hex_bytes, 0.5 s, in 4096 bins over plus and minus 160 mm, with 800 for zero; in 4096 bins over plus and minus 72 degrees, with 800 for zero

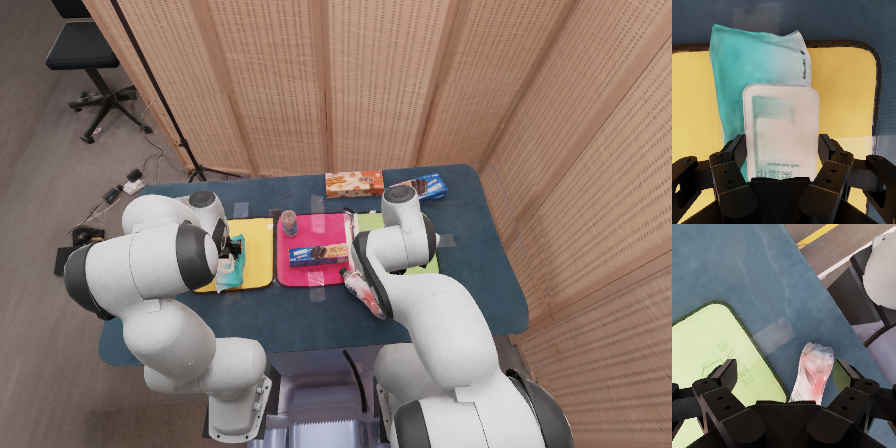R 202 959 406, 19 97 -14, -50 -2 -87, 85. L -379 1111 521, -8 100 -4, -99 -9 -6, 64. Camera 1183, 0 86 50, 100 0 0

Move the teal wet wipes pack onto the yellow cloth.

58993E9477E384B8C30017FC7CD8627008007FBB8B
